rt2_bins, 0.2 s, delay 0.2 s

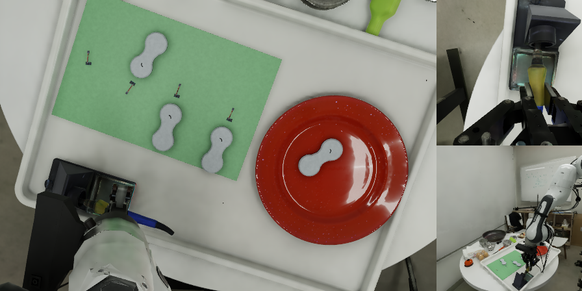R 501 142 71, 3 20 -98, 98 -19 -1, 18. Camera 725 -34 855, -15 2 -99, 2 -100 -3

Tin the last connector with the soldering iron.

0 129 131 127 129 128 129 255
